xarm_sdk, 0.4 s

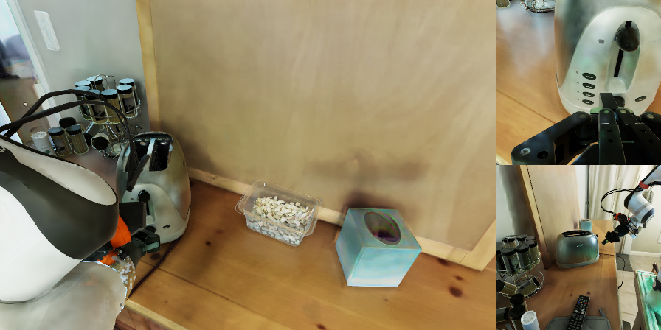R 326 -197 106, 71 50 -49, 58 -82 -1, 0. Camera 93 -550 549, 73 34 -59, 46 -89 5
arm.set_servo_cartesian([325.6, -196.7, 105.6, -179.3, -60.8, 34.6])
arm.set_gripper_position(0)

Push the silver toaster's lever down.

arm.set_servo_cartesian([349.3, -204.5, 201.4, -179.5, -76.4, 36.0])
